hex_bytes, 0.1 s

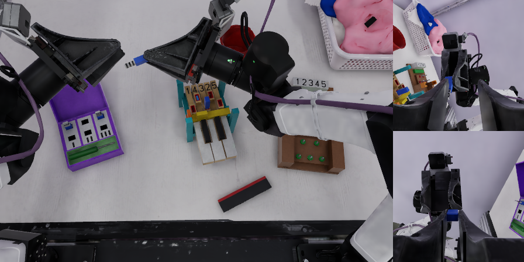R -70 436 333, -92 -17 36, -6 95 29, 13. L -134 406 322, 70 -16 70, 12 -94 -33, 38. Camera 699, 1 92 40, 100 -1 0

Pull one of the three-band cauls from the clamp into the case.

7FD80A8037F6806803FFF800800800800800800923
